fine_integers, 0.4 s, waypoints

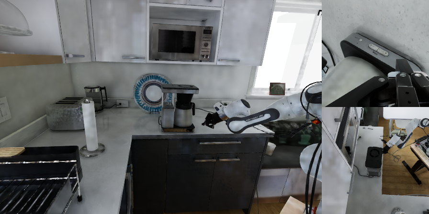R 721 -296 254, 75 7 -65, -60 49 -63, 0. Camera 62 627 716, 76 -58 -30, -60 -80 3
72129,-29609,25396,-12045,19909,-4599,0

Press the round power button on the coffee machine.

72495,-26749,23985,-12743,19199,-4329,13
